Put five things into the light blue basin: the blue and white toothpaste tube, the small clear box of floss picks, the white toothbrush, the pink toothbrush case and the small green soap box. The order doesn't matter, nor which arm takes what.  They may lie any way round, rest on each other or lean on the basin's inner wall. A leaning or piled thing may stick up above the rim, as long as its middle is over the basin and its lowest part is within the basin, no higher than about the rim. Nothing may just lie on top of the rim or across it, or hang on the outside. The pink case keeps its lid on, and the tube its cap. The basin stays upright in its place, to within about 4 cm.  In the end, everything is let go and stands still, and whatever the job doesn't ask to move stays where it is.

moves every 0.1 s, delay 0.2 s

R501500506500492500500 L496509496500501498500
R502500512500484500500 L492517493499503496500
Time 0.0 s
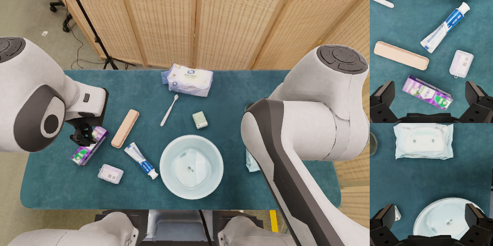C569 R555641295499600498495498400085e552554178 L431639300500600500495500400085e426555182

R505500523500468500500 L484535486499505492500
R507502533500456500500 L478550480499507489500
R509503540499447500500 L474562474498509487500
R510505545498443499500 L472568471498510485500
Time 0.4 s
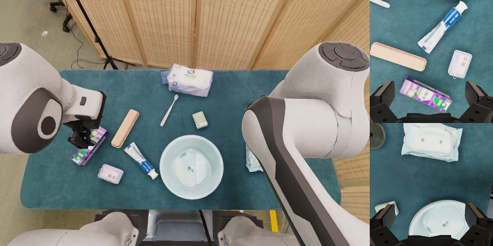C569 R556640298499600500514500401085e553553180 L428643298504600498492498400085e425555182

R511505547498441499500 L471570470499510485500
R511505549498440499500 L471570471499510485500
R511505549498439498494 L471570471499510487500
R511505549498439498494 L471570471499509488500
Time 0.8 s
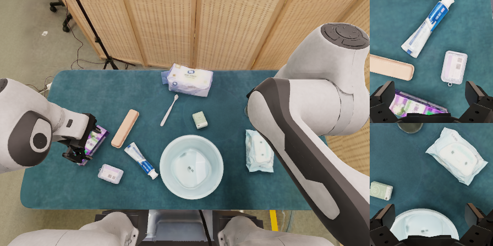C569 R558640309499600501565502424085e558550191 L420662290518598494483497401085e422554185

R510505548499440498495 L473569473499509489500
R511504548499441498500 L474568474499509489500
R510504543499447498500 L481561478498509489500
R510504539499454498500 L486555482497509490500
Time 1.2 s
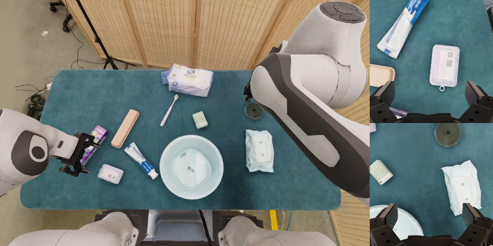C569 R561640321498600500597502475079e561547204 L411682282530595491475499403085e418550197

R507504531499464498500 L492543489498507494500
R505504524499473499500 L494533495498505497500
R502504516499483499500 L495520499499504500500
R501503510499490500500 L496511501
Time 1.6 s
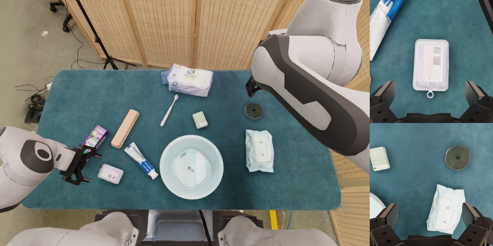C569 R564640331500600500598500519078e560547214 L408696276540591487469500405085e415548215

R500503506499495500500 L497505502
R499503504499497500500 L498502503
R499503504 L499501503
R499503504 L500501502
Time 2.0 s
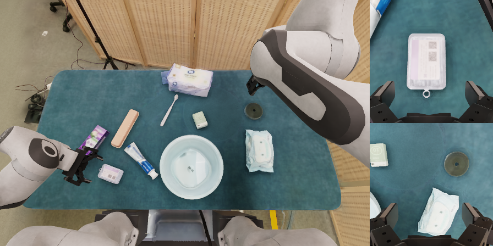C569 R565640333501600500596499529078e560547216 L407700275539591484466498406085e415548224

R500503503
R500502502
hold
hold
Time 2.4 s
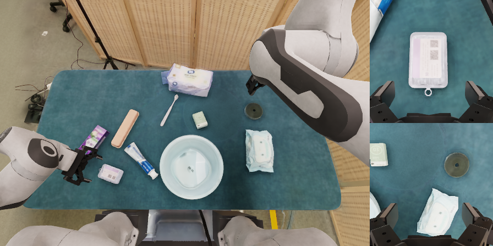C569 R565641334501600499595499530078e560547217 L407700276539591485466500406085e415548224

hold
hold
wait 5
L503508501
L505516502
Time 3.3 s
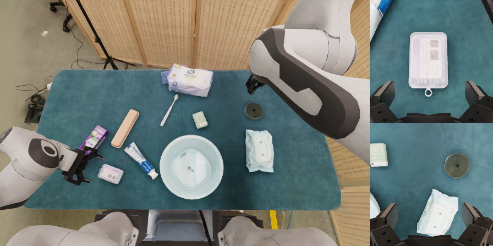C569 R564641334501600499595500530078e559547218 L407700276539591485466500406085e415548225

L506524500
L505529498499502502500
L503528496499502502500
L502525497498502502500
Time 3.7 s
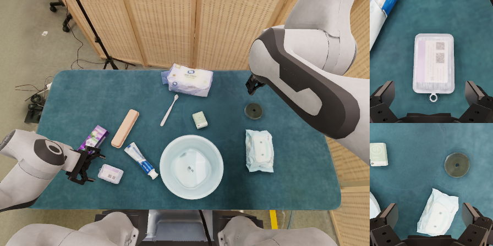C569 R564641334501600499595500530078e559547218 L409704277541590489467503405085e417548230

L502518499498502502500
L501513502499502502500
L502508502498502500500
L503504502
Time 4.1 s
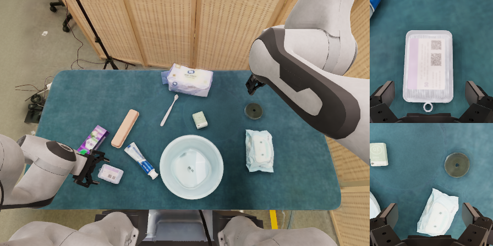C569 R564641334501600499595500530078e560547218 L411711275540591488467502406085e421550241

L503502502
L503500504
L504500505
L504499505
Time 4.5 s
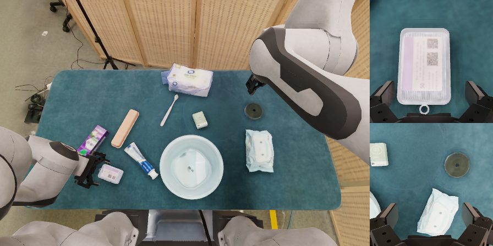C569 R564641334500600499595500530078e560547218 L411712273539591486466500406085e423551244

L504499505499501499460
L504500505499501499460
L503500505499501499460
L502500503499500499460
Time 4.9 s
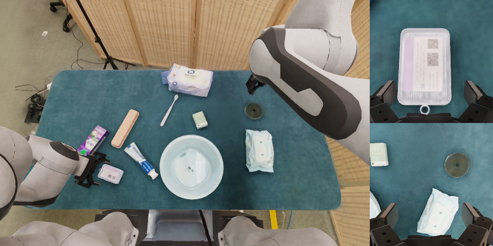C569 R564641334500600499595500530078e560547218 L411712274539591486466500406078e423551244

L501500501499499498460
L501500500499499499460
L501493499499499499460
L501486499499499499460
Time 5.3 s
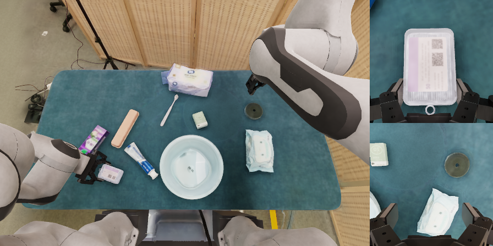C569 R564641334500600499595500530078e560547218 L411712275539591486465500406058e423551245

L504472499
L507458501
L520450504503497498490
L533447504506496497490
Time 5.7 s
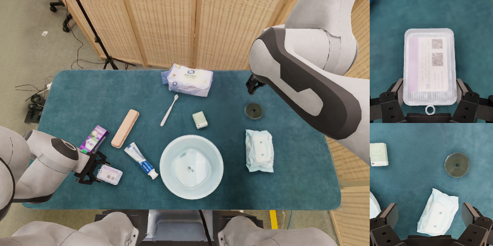C569 R564641334500600499595500530078e560547218 L411710274537591481463496407058e422551241

L537456502506496497490
L536465500506497498490
L526478498504498499490
L515487496503498500490
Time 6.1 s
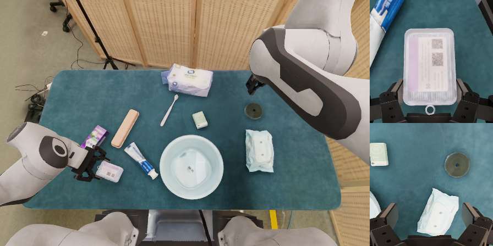C569 R564641334500600499595500530078e560547218 L416698276539590482464497407058e416548221

L507493495
L503496495
L502497495
L503497496
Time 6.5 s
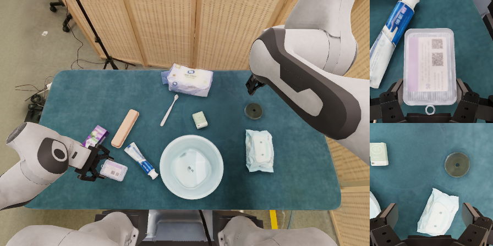C569 R564641334500600499595500530078e560547218 L421695276540590484465499406058e415548211

L503497497
L503497499
L502498500
hold
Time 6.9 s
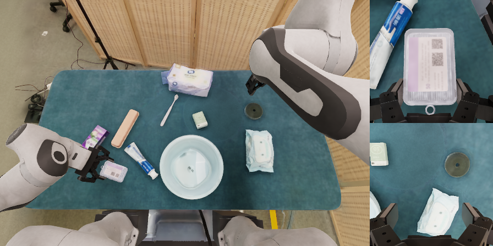C569 R564641334500600499595500530078e560547218 L421694275540591485465499406058e415548209

hold
hold
L498502500
L498502500
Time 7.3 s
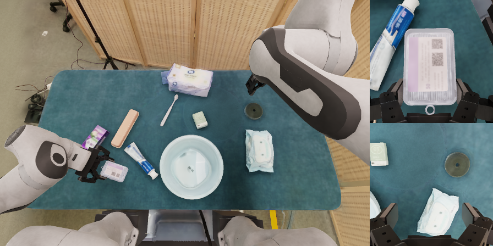C569 R564641334500600499595500530078e560547218 L422693275540591486466500406058e414548207

L498502500
L498502500
L498502500
L498502500
L507498506
L517494512
L539487518
L560480524
L579478525
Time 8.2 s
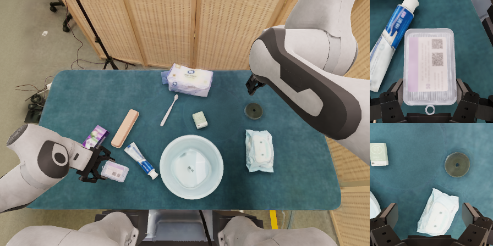C569 R564641334500600499595500530078e560547218 L424693276539591485466499406058e415548207

L590479524
L595485519
L596490515
L594495510
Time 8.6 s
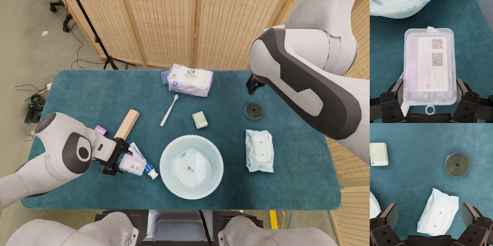C569 R564641334500600499595500530078e560547218 L445689282538591485465499406058e415548208

L591499507
L589502506
L588504506
L585509507
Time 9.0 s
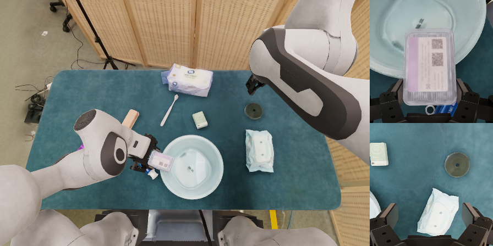C569 R564641334500600499595500530078e560547218 L472686283540591486465501406058e418547215

L583515508
L568530509
L554545511499500500490
L534554512501501500490
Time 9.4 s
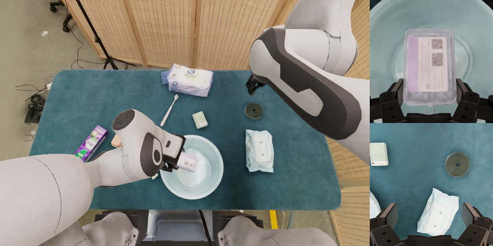C569 R564641334500600499595500530078e560547218 L496687283540591486466501406058e430547225

L520558513502502499490
L512552511
L510544509
L510531508
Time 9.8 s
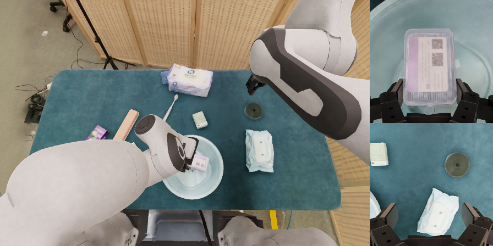C569 R564641334500600499595500530078e560547218 L505700284541590486467500406058e448551235

L510522507
L509512506
L508506504501501499490
L506502502501501499516
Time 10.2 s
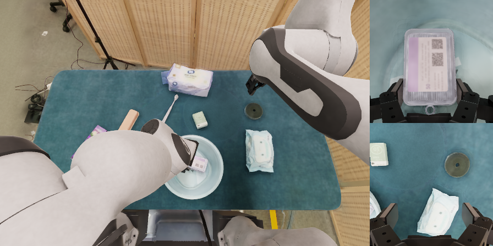C569 R564641334500600499595500530078e560547218 L505710285539591486466500406058e457556242

L506501500500501499516
L505501500500501499516
L505501500500501499511
L505501500
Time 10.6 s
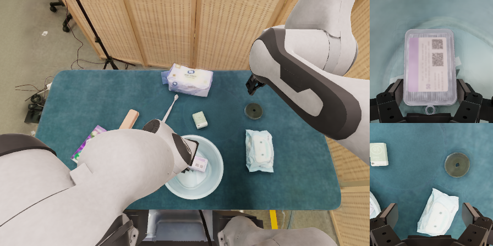C569 R564641334500600499595500530078e560547218 L505711285539591486466500406067e459556243

L505501500
L505501500
L505501500
L505501501
L504501501
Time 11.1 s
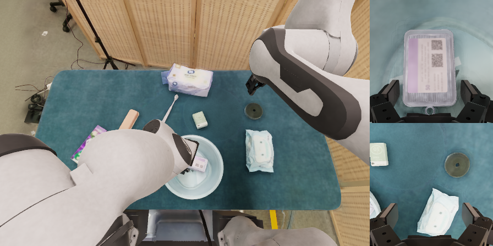C569 R564641334500600499595500530078e560547218 L506711285539591485466500406074e459557243

L502500501
hold
hold
hold
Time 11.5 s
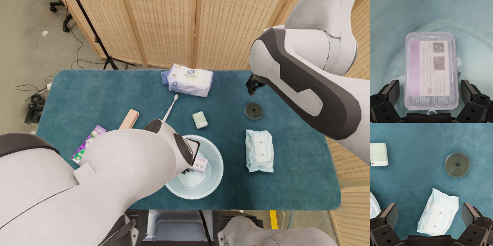C569 R564641334500600499595500530078e560547218 L506711285539591485465500406074e459557243

hold
R493509500 L501488499
R486517500 L501476499
R471534500 L498453501
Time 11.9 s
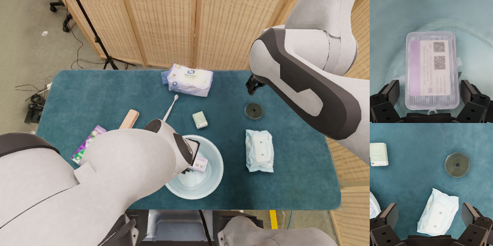C569 R564641334500600499595500530078e559547218 L506711286539591486465500406074e459557243

R460547500 L495432501
R450558501 L477425510498487502495
R445565502 L459425516496476505495
R444567503499503500500 L440443523495466507491
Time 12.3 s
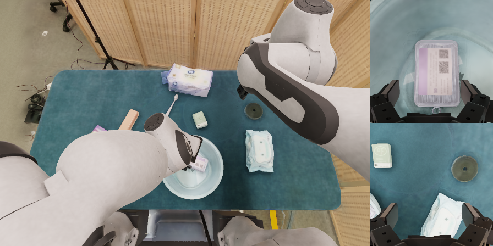C569 R557649333500600500594499533078e558547220 L507702289538591486464500407073e452553239

R444568504499503500500 L430461527494460509495
R446567504499503500500 L426477530493458511491
R446567505499503500500 L427487532493457512495
R449566505499504500500 L429491535493456512491
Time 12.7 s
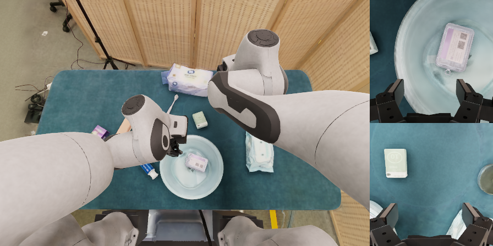C569 R540668333500600500594500534078e553548229 L492686300534594495496496400063e435548230

R451566506498504500500 L431492537493456512494
R459561506498504499500 L432491540493456512490
R465555507499503499500 L433490543493456513495
R476543510499503499500 L435491545494457513491
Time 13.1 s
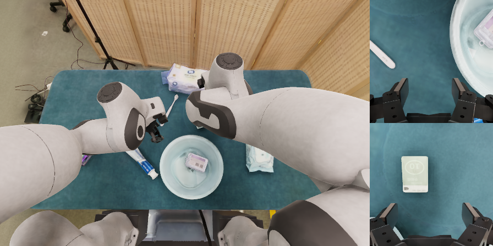C569 R526686332499600500594500533078e545552241 L469684313523597501539492408052e430547229

R483533511499503499500 L436494546494458513495
R490521511499504500500 L444497542494463512492
R493512511500504500500 L451499537494467511500
R494507510500503500500 L464500529495474509500
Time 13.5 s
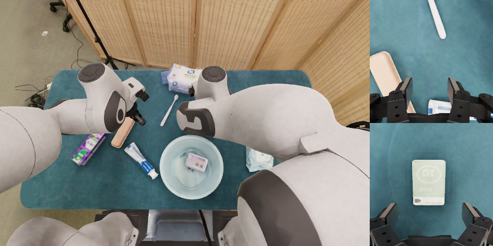C569 R519699331500600499594500534078e540556249 L449681326511599503574494433043e429548232

R494504509500503500500 L474500522497480508500
R494504508500503500500 L486501513498488506500
R495505507499503500500 L493500507498493505500
R495505506 L497500503499496503500
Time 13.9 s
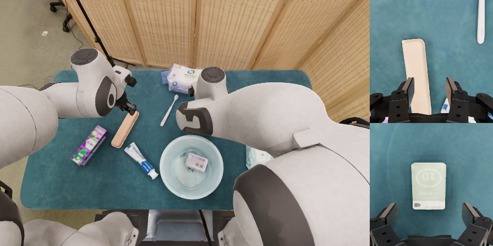C569 R519700332500600500594500533078e539557251 L438680335504600501589497454039e430549238

R496505504 L497499501499497503500
R497504501 L498499500500497503500
R499501500 L498498500500497503500
L499498500500498502500
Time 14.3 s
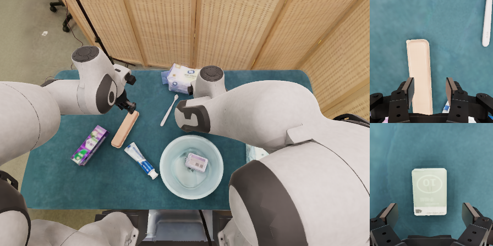C569 R518701334500600500595500531078e538558252 L437681336502600500590498456039e431550240

R502498498
R502497498
R502498498
R502498498
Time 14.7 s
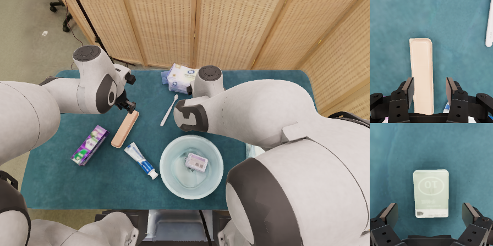C569 R517702335500600499595500531078e538559253 L436680336500600500591500458039e431550240

R501497499
R501497499
R500497499
R500498499
